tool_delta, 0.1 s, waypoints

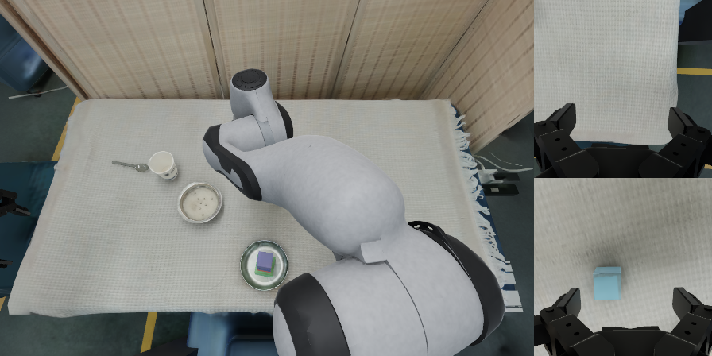R -40 757 395, -1 100 -2, -26 -2 -97, 85. L -481 540 117, 2 100 2, -5 2 -100, 85. Camera 858, 0 91 40, 100 0 0

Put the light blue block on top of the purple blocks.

R489481514502501499501 L500499500500500501500
